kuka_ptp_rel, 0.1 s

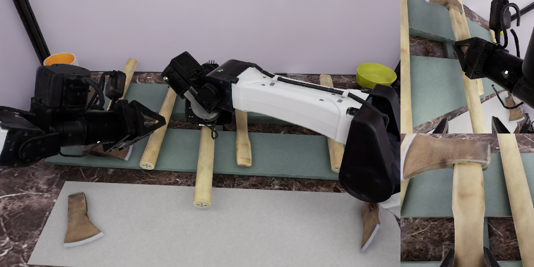R joints 57 154 145 -52 36 45, 441 37 86, 71 -3 -71, -3 -100 1, 29. L joints -33 78 36 15 16 -46, 308 147 160, 56 -70 -45, -22 -65 73, 42. Camera -120 30 562, 71 4 -70, 5 -100 -1

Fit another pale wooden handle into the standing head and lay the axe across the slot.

R: PTP_REL {A1 -0.01, A2 0.48, A3 -0.79, A4 -0.70, A5 -0.63, A6 -0.22}
R: GRIP(0.0)
L: PTP_REL {A1 -1.78, A2 1.39, A3 -1.35, A4 5.67, A5 0.85, A6 -5.32}
L: GRIP(42.7)
